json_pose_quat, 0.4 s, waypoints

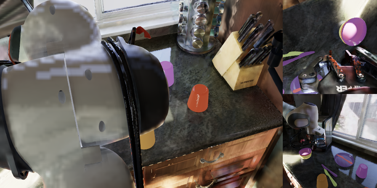R 492 29 144, 6 20 -98, 37 90 21, 44. Camera -201 -12 860, 67 -20 -72, -29 -96 0
{"arm": {"position": [0.492, 0.029, 0.144], "rotation": [0.012, 0.190, 0.976, 0.107], "gripper": 0.044}}

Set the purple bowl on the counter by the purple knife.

{"arm": {"position": [0.469, 0.063, 0.135], "rotation": [0.009, 0.090, 0.988, 0.128]}}
